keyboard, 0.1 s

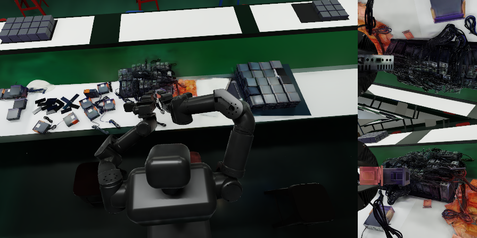R -133 993 695, -42 58 69, 14 80 -59, 28. L -175 1018 718, 12 59 80, -14 -79 60, 28. Camera 1232, -2 88 48, 100 2 0

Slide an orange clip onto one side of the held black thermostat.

R> f3 w3 x4 L> x28
